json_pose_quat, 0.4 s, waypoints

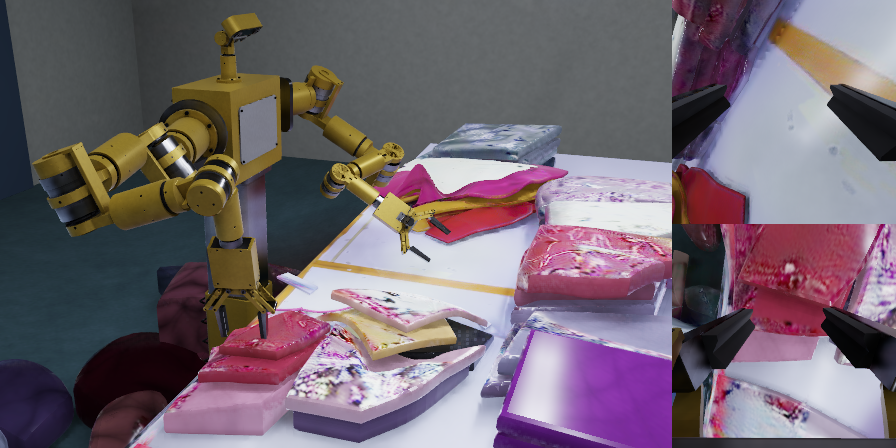R 293 -613 181, -5 24 -97, 97 23 1, 69. L 521 205 87, 82 10 -56, -41 -58 -70, 91. Camera 903 -1735 877, -32 88 -34, 94 35 0
{"right": {"position": [0.293, -0.613, 0.181], "rotation": [0.093, -0.613, -0.780, -0.080], "gripper": 0.069}, "left": {"position": [0.521, 0.205, 0.087], "rotation": [0.249, -0.798, 0.382, -0.395], "gripper": 0.091}}

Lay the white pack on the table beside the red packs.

{"right": {"rotation": [0.093, -0.613, -0.780, -0.079], "gripper": 0.070}, "left": {"position": [0.468, 0.050, 0.105], "rotation": [0.231, -0.617, 0.539, -0.525]}}
